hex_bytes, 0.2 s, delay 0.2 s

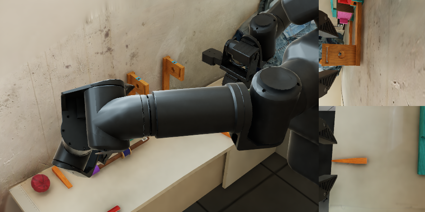R 233 824 997, -1 100 0, 72 1 69, 61. L -88 729 994, 43 0 90, -1 -100 1, 64. Camera 904, 0 61 79, 100 0 0

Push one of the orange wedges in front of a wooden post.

7F280784280080080070A800800800800800800653
